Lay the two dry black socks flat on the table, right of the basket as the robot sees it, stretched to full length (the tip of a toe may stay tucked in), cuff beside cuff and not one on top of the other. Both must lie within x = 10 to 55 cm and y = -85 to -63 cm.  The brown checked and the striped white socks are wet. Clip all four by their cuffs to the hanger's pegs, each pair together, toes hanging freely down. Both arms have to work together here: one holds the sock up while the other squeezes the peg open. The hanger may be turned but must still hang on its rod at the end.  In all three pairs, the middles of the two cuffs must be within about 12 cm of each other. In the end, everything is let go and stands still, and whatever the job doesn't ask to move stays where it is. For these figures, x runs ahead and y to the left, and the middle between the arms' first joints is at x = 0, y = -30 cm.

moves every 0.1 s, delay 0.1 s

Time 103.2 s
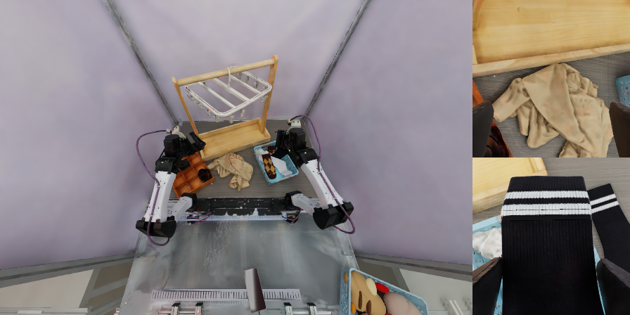C559 R572668378506547588600499494073 L443659368517550585587452511089

R541494480494500496500
R536489482497497498500
R536489484498496499500
R523492489498495500500
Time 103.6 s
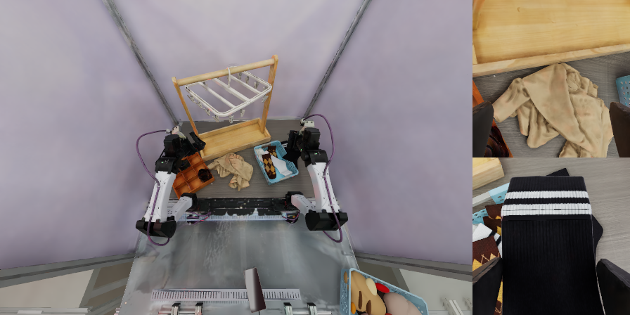C559 R588667372514550585599496486073 L443659368517550585587452511089

R521494490499493500500
R522496490499492500500
R532496487499493500500
R523494490500494500500
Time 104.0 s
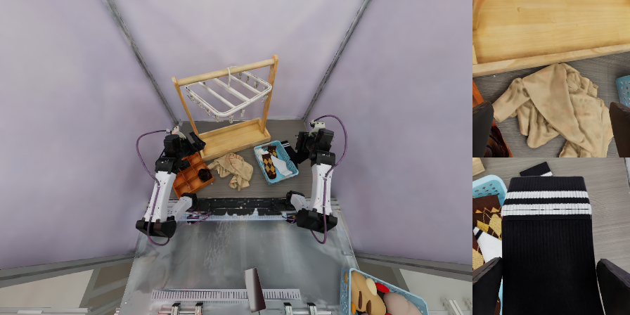C559 R600666367516552584599496484073 L443659368517550585587452511089

R519495493501491500500
R520499494501489500500
R531500490500491501500
R524498493501492500500
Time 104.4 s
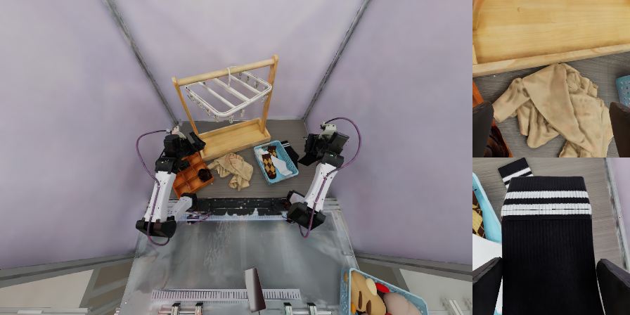C559 R608666364516552584599495484073 L443659368517550585587452511089

R520497495502490500500
R520499494502489501500
R530497490502491501500
R524496493502493500500
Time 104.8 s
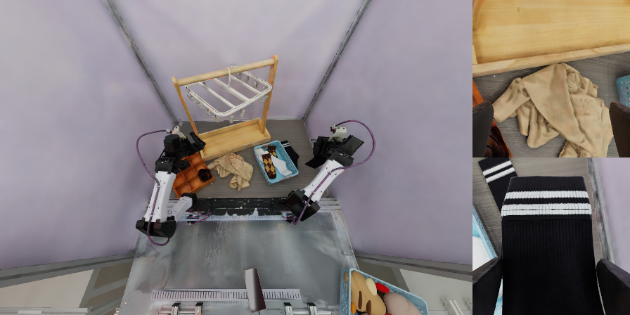C559 R621667360515553584599496484073 L443659368517550585587452511089

R520502494502491501500
R519506492503490501500
R523506490503492501500
R520518489503493501500
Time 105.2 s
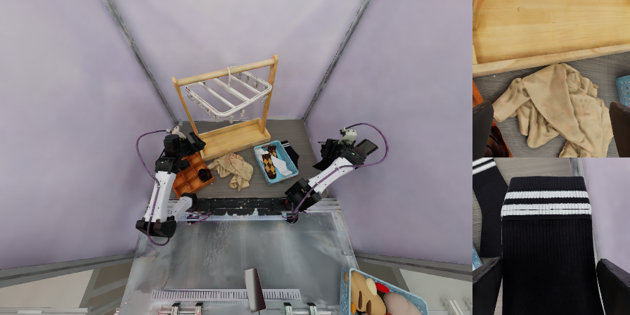C559 R629669357514553584599496486073 L443659368517550585587452511089

R508527492503492501500
R501529494504491501500
R498538496504492502500
R500539498504493500500
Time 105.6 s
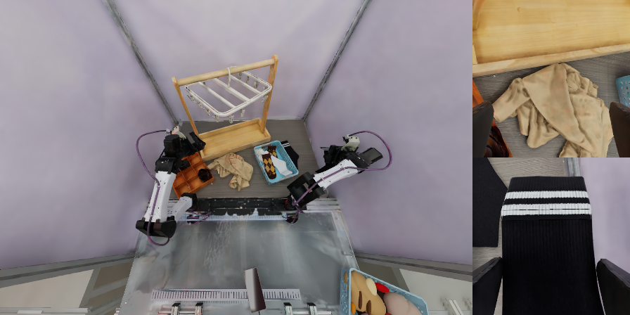C559 R633679352511555583599497489073 L443659368517550585587452511089

R499538501505494499500
R498531514505493499500
R498524528506493498500
R500513528506494497500
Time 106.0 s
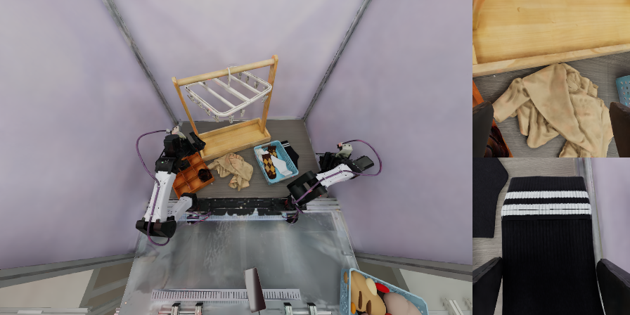C559 R633691353508555583600497493073 L443659368517550585587452511089

R498515535505494499500
R501518536503497501500
R501517532503498502500
R500520533502498502500
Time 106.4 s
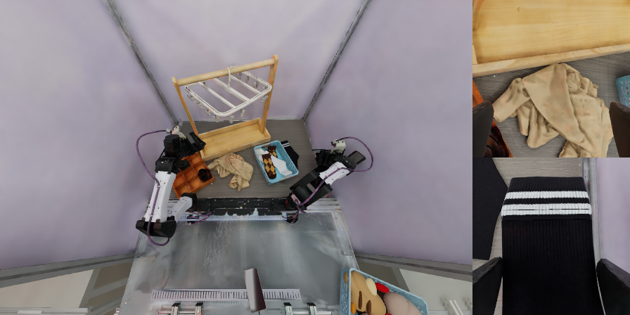C559 R631695365502552585600495500073 L443659368517550585587452511089

R501520534
R500516528
R499519531501499502500
R500519532
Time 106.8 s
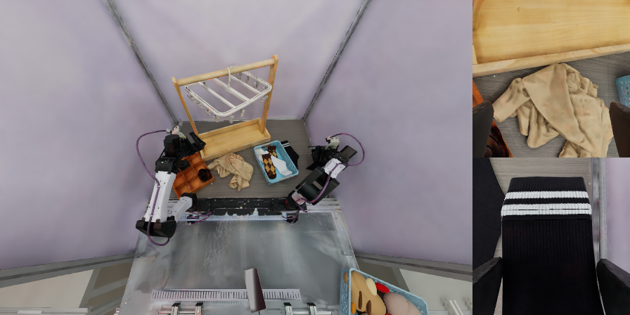C559 R630700373501552585600495502073 L443659368517550585587452511089

R501516527
R499518529502499501500
R501518530
R500523535502499501500
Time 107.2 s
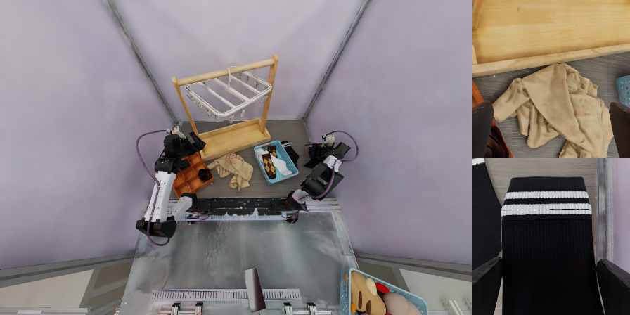C559 R630705382500552585600495503073 L443659368517550585587452511089

R497527537502498501500
R499525536
R500521536502499501500
R502515536503499500500
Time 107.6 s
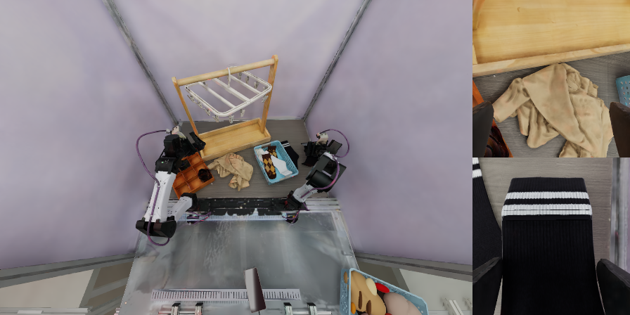C559 R627716391496554584600498506073 L443659368517550585587452511089

R503509536504499499500
R504504536505500498500
R503503535505500498500
R503504534504500499500
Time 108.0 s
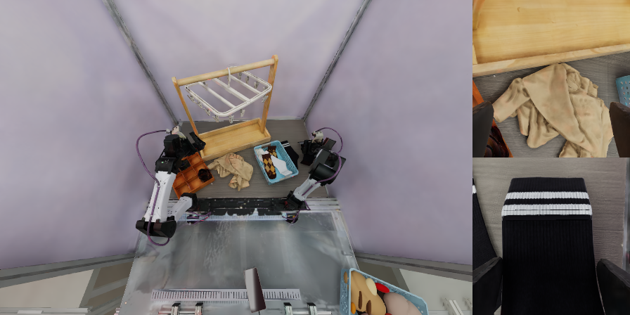C559 R626720399496554584600497507073 L443659368517550585587452511089

R503505530504500500500
R504503523504500500500
R504503519503500500500
R503502517503500500500
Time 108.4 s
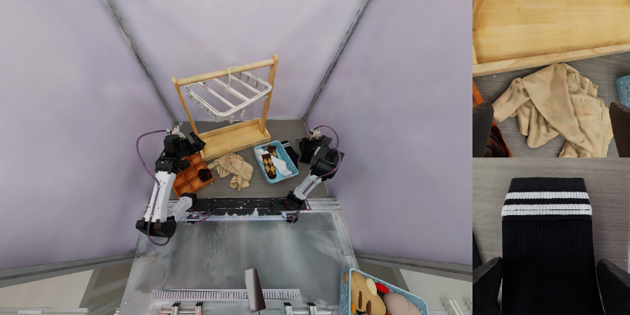C559 R626723406496554584600497507073 L443659368517550585587452511089

R503502516503500500500
R502502513503500500500
R502502512503500500500
R502502512503499500500
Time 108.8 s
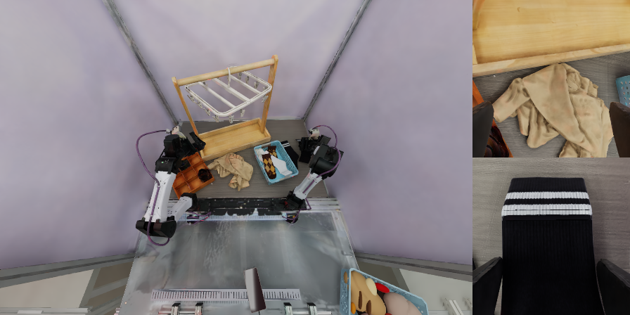C559 R626725408496554584600497506073 L443659368517550585587452511089

R502503513503499500500
R502504513503499500500
R502502511503499500500
R502499510503499500500
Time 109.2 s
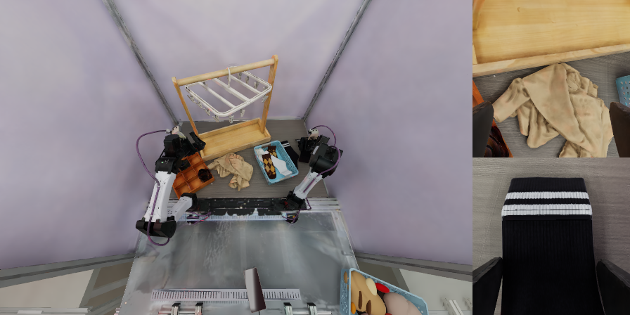C559 R626727409496554584600497506073 L443659368517550585587452511089

R502496509503499500500
R502495509503499499500
R502496508503499500500
R502497507503499500500
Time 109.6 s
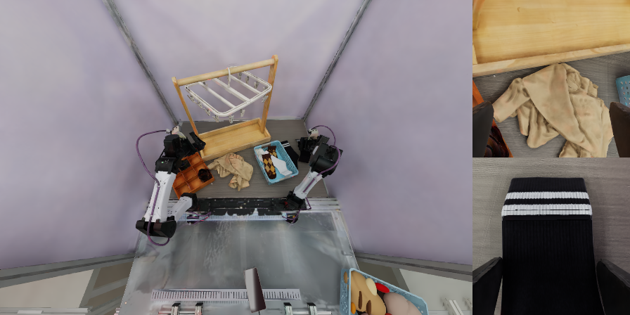C559 R626728410496554584600497506073 L443659368517550585587452511089

R502497506
R500498504
R499498502
R499499501
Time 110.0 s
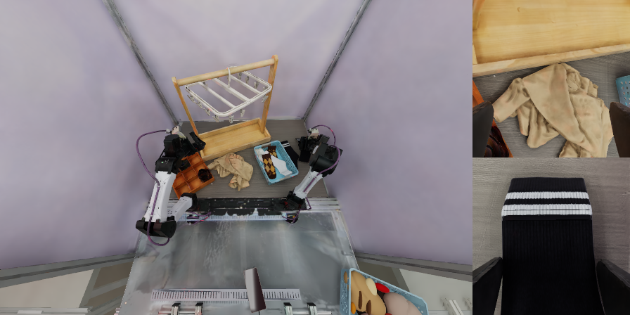C559 R627727412497552585600496506073 L443659368517550585587452511089

hold
hold
hold
hold
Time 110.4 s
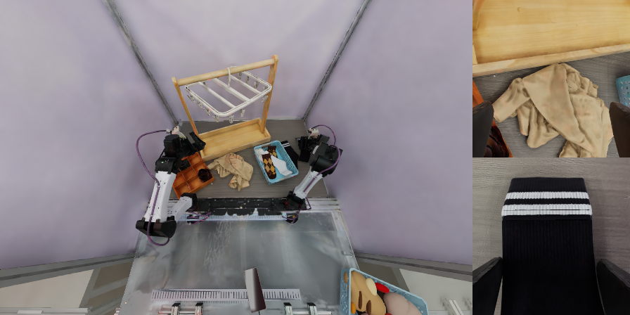C559 R627727412496551586600496507073 L443659368517550585587452511089

hold
hold
R498502502501493500500
R495504505502485500500
R493506505503481500500
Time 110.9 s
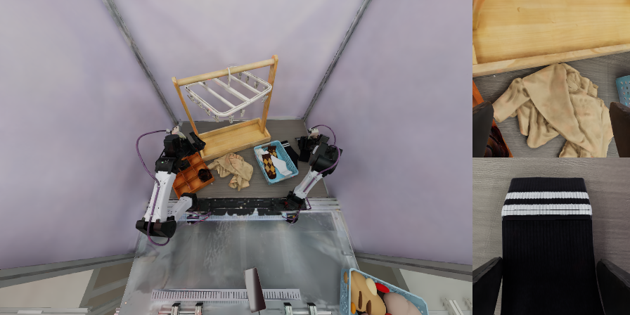C559 R626726414491550586599497512073 L443659368517550585587452511089

R491509500502479500500
R490512490499484500500
R489513485497489500500
R489514481495494499500
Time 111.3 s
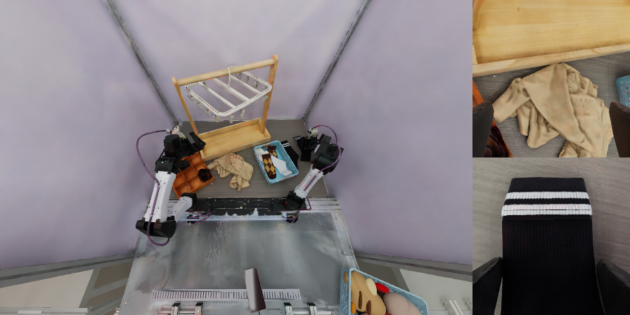C559 R625728415479547586596496526073 L443659368517550585587452511089

R489515480493496499500
R490515480493498500500
R490514480490498499500
R490513481488499498500
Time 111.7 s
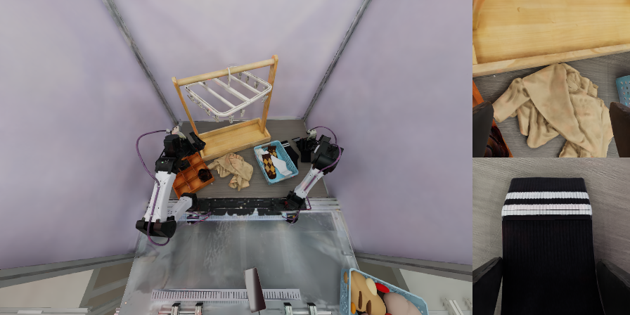C559 R623730413477549584596495529073 L443659368517550585587452511089

R490512481485500497500
R490509482484500495500
R491505486484500494500
R493501488485499493500
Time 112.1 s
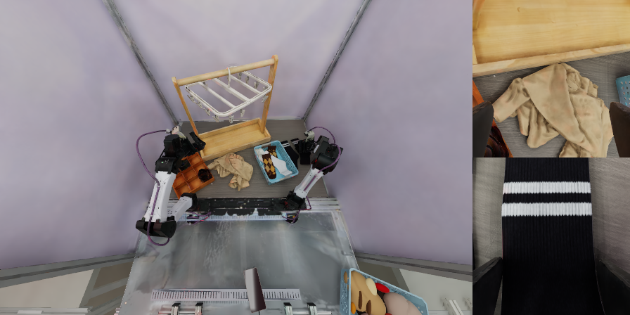C559 R622734410477558578596498529073 L443659368517550585587452511089

R495502486484500493500
R497503483483500493500
R497503483486500495500
R497503484489500496500
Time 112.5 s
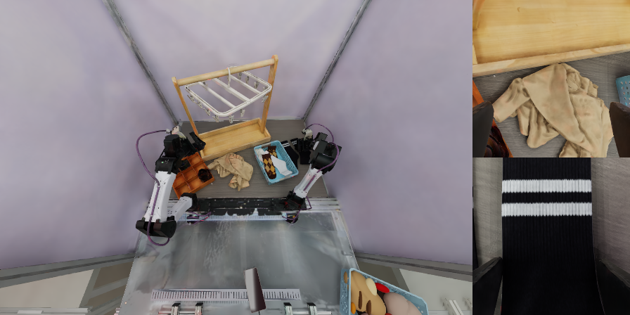C559 R621734410480567571595496530073 L443659368517550585587452511089

R497503486492500497500
R497502487493499498500
R497502487493499498500
R497502487493499498500
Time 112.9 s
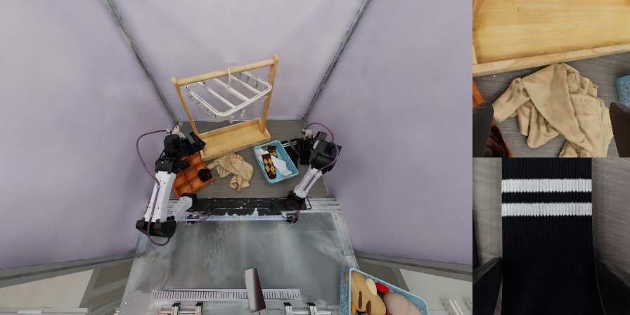C559 R621734409481569570595496530073 L443659368517550585587452511089

R496502488494500498500
R496502489495500499500
R496502493
R497502495
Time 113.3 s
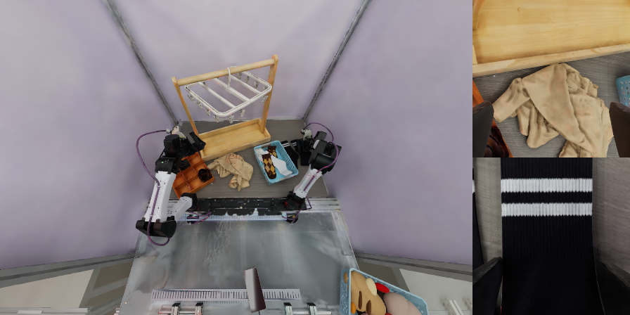C559 R621734406482573566595495530073 L443659368517550585587452511089

R498502498
R498501499
R498501499
R498501499
R498501500
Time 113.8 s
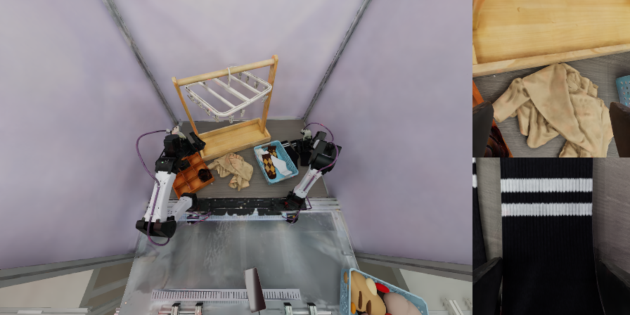C559 R621734406482573566595496531073 L443659368517550585587452511089

hold
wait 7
R499500502501501500500
R500500502501502500500
R500499502500503500500
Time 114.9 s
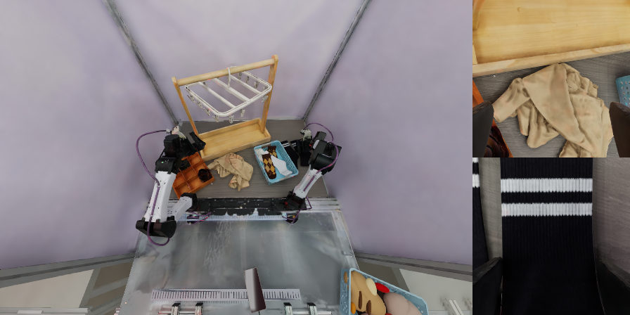C559 R621734406482573566595496530073 L443659368517550585587452511089

R500499502500503500509
R500499502
R502499501500502499514
R503499501500502498508
